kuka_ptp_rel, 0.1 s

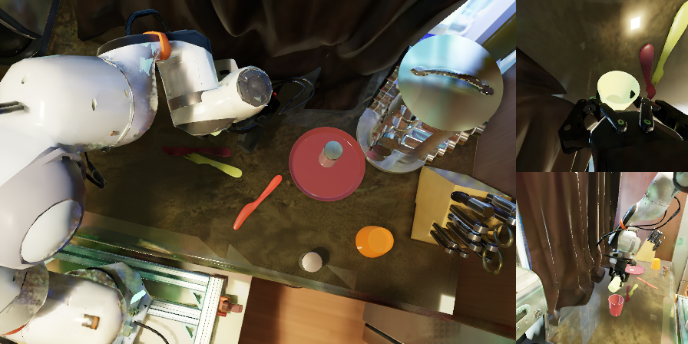R joints 2 16 -24 -137 47 139 -134, 456 -120 38, 9 38 -92, -96 30 2, 70. Camera 146 -314 1024, 20 4 -98, 22 -98 0

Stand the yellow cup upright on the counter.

PTP_REL {A1 3.04, A2 -0.88, A3 -1.66, A4 -0.85, A5 -7.17, A6 1.86, A7 6.72}
GRIP(29.5)
